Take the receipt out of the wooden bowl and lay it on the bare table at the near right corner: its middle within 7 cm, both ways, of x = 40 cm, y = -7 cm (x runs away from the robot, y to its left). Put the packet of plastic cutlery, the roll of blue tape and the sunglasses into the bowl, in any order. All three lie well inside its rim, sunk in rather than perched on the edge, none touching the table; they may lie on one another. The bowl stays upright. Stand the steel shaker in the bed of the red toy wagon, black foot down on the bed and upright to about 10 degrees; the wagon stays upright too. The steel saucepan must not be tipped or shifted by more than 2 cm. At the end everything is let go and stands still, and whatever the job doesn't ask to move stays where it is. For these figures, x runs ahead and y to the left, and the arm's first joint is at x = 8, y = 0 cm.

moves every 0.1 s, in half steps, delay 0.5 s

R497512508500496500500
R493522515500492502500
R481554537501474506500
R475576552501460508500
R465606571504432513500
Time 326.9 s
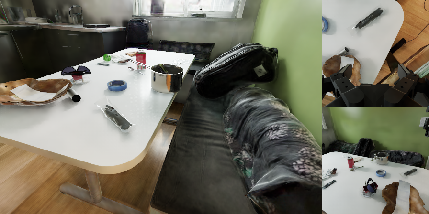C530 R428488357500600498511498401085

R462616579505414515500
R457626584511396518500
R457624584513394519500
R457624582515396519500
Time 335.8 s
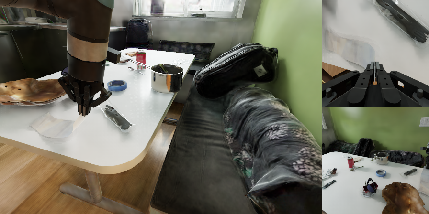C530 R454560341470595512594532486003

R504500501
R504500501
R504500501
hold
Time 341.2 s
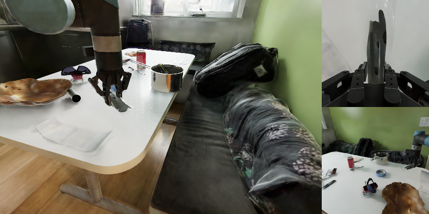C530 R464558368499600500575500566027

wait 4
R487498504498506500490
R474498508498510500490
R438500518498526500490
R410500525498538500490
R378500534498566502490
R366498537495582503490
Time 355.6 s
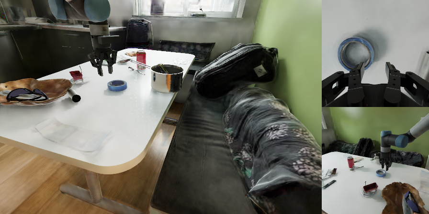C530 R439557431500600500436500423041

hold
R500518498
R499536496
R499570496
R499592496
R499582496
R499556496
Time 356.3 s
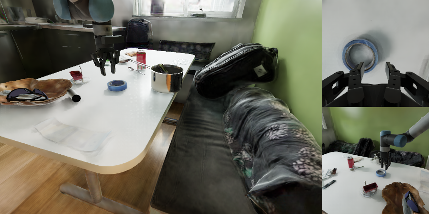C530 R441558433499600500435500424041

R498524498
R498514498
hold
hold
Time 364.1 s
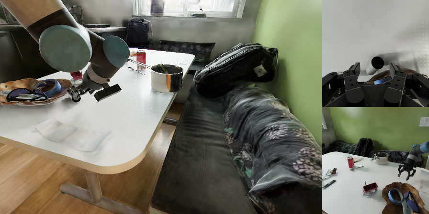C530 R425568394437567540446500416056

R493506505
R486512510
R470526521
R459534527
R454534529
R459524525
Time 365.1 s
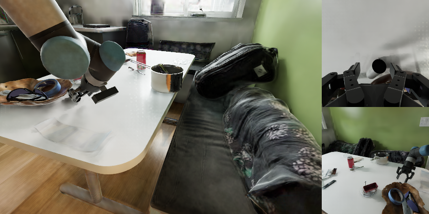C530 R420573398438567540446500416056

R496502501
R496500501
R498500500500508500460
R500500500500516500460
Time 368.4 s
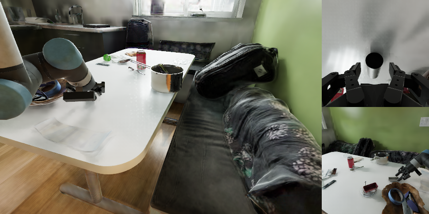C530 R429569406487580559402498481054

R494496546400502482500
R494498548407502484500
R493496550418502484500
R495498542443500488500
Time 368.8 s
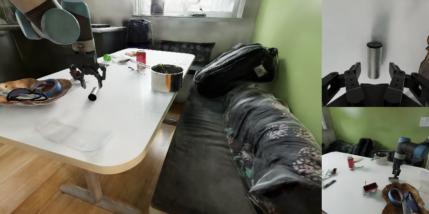C530 R429566413497600499401497484054

R496500534461500491500
R499500518484500497500
R498500510494500499500
hold
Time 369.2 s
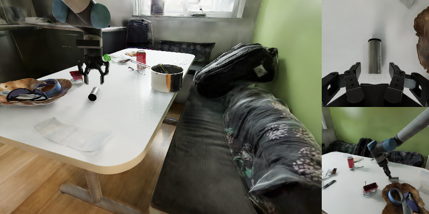C530 R428566421506582443401499487054

hold
hold
hold
R502506488
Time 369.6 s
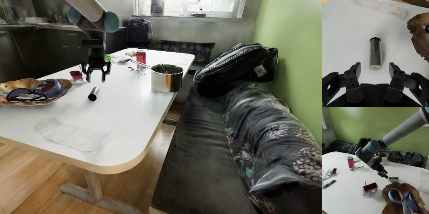C530 R427566425509571430401500487054

R504516474
R508534453
R510546441
R509542449
R508528467
R504510487
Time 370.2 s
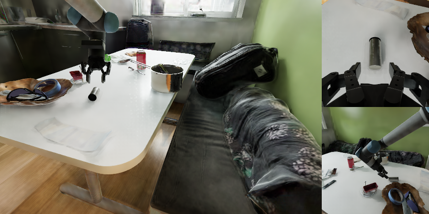C530 R427567423509571430401500487054

R503504492
hold
hold
hold
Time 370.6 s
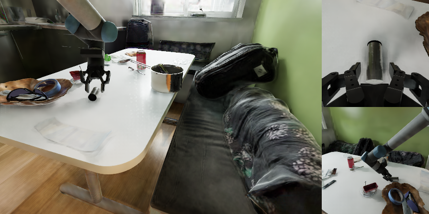C530 R428575415509571430401500487054

hold
R502498500500500500460
R502498500500500500460
R502498500500500500460
R502496502500500500464
R499482506500500500470
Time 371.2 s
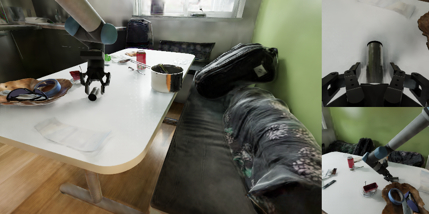C530 R429575414509571430401500487054

R498470510500500500470
R496438522500500500470
R495418530
R495422530
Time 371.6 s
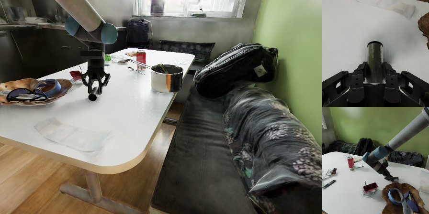C530 R429575414509571430401500487030

R496444522
R498474512
R497488506
hold
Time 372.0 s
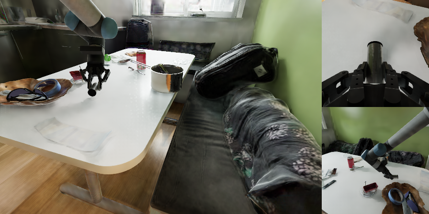C530 R429566417509571430401499487030

hold
hold
hold
hold
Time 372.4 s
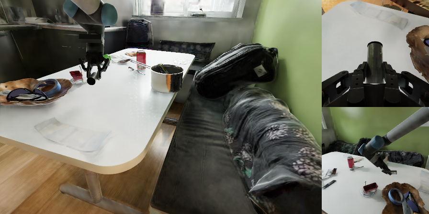C530 R429559419509571430401500487030

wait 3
R490496510505502495490
R480494519510504490490
R459486539529514475490
R444482551545520461490
R432476561568530449490
R434476564576536446490
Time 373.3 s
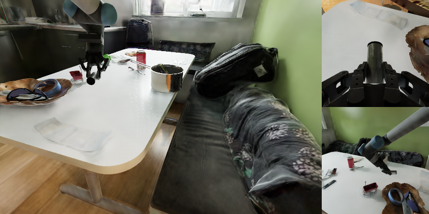C530 R428559419509571430401500487030

R436476562586542450490
R439478560587542454490
R439478556590542461490
R439478556591542465490
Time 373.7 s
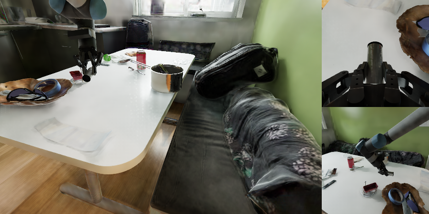C530 R419556428520584449403524502030

R434476562596540474490
R430476565597538478490
R428488565579530487490
R431502559562522493490
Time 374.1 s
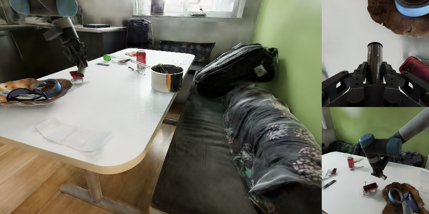C530 R409552439536592487417539540030

R457522537531510497490
R479536515513504498490
R498530500
R500516498
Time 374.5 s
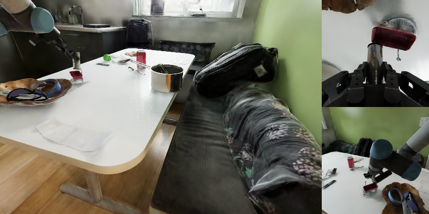C530 R395546453555576533439509579030

R502506498
R502506498
R502506498
R502506498
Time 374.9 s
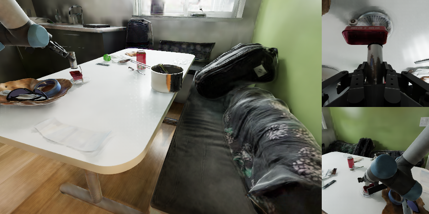C530 R389549457558570541443499582030

R502504498
R502504498
hold
hold
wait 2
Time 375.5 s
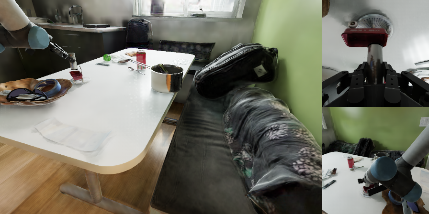C530 R389550457558571541443499582030

R498510500
R498520500
R498526500
R500522500
R498520500
R498520500
R498522500
R498520500
R498512502
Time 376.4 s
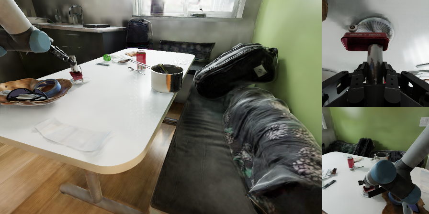C530 R389554457558571541443499582030

R498504502
hold
hold
hold
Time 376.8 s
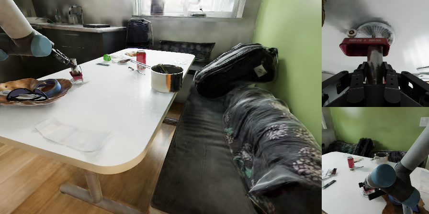C530 R389558457558571541443499582030

R500498502500500500520
R500498500500500500520
R500498500500500500520
R500498500500500500513
R492490497
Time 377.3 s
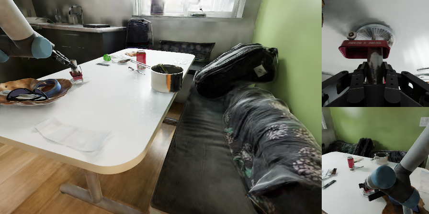C530 R389558457558571541443499582030

R485482491
R467460478
R455444468
R442426459
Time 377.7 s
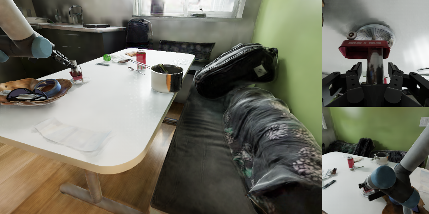C530 R389558457558571541443500582050

R439422457
R451438465
R468458476
R488482490
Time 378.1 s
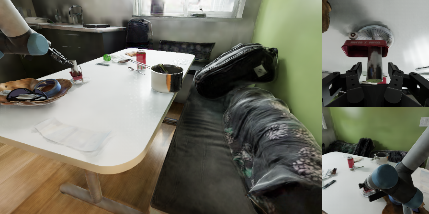C530 R386554455558571541443500582050

R495490495
hold
hold
hold
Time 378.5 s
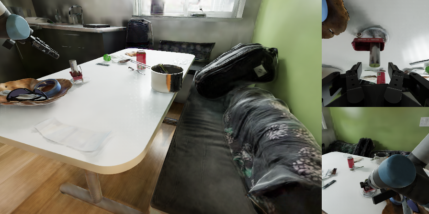C530 R376542448558571541443500582050

hold
hold
hold
hold
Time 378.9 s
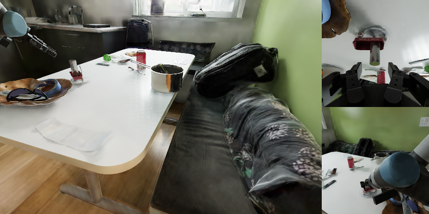C530 R375541447558571541443500582050

hold
hold
hold
hold
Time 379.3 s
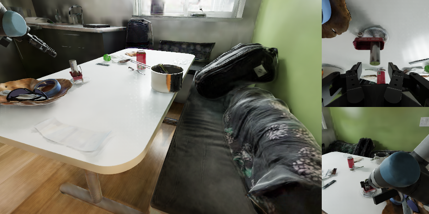C530 R375540447558571541443500582050

hold
hold
hold
hold
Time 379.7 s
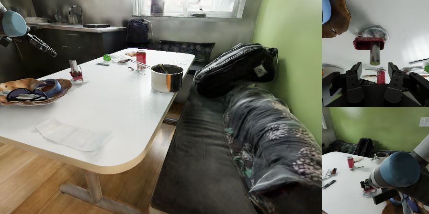C530 R375540447558571541443500582050

done
